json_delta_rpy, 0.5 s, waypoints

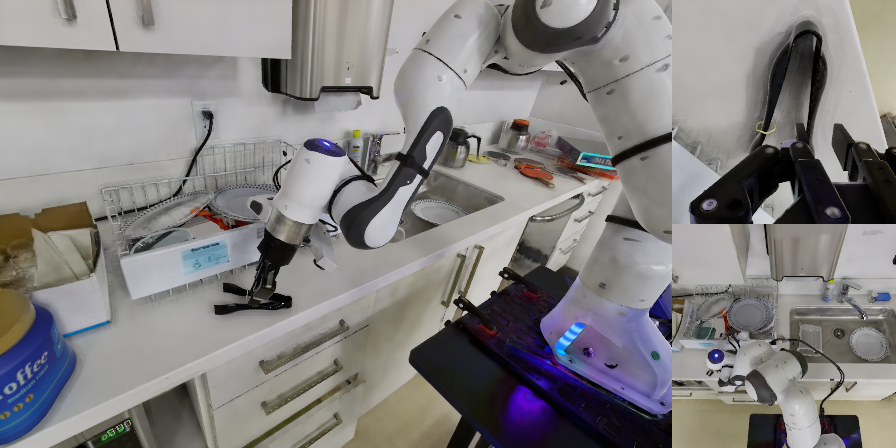R 442 494 192, 17 31 -94, -88 48 0, 28. Camera -38 701 669, 66 -56 -50, -60 -79 9

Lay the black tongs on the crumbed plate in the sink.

{"arm": {"position": {"x": 4.8, "y": 6.3, "z": -29.6}, "rotation": {"roll": -0.4, "pitch": 0.3, "yaw": -0.2}, "grip": 0.29}}
